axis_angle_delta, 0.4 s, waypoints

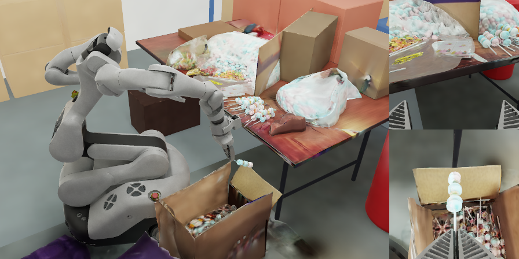R 512 -250 564, 30 8 -95, 40 -91 5, 3. L 341 267 625, 93 2 -35, 1 -100 -2, 119. Camera 165 -1605 1674, 11 82 -56, 99 -13 0

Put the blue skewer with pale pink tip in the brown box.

right position: -5.0 -3.6 -14.6; rotation: 0.88 0.46 -0.10 15.6; gripper: 0.2
left gripper: 11.9
